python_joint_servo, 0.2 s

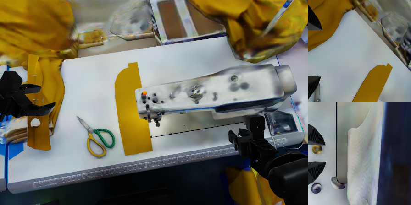R joints 62 -51 -67 -132 -85 66 -9, 280 -492 45, 51 -1 -86, 0 -100 1, 30. L joints -61 57 -44 -112 53 73 -31, 516 190 140, 35 -50 -79, -82 -57 0, 80. Camera 187 -150 955, 29 -5 -96, -17 -99 0
right.servo_j([1.087, -0.889, -1.167, -2.307, -1.476, 1.154, -0.161])
right.gripper.move(0.030)
left.servo_j([-1.073, 0.998, -0.762, -1.963, 0.920, 1.278, -0.537])
left.gripper.move(0.080)

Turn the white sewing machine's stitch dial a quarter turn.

right.servo_j([1.149, -0.663, -1.145, -2.340, -1.057, 0.853, 0.193])
right.gripper.move(0.041)
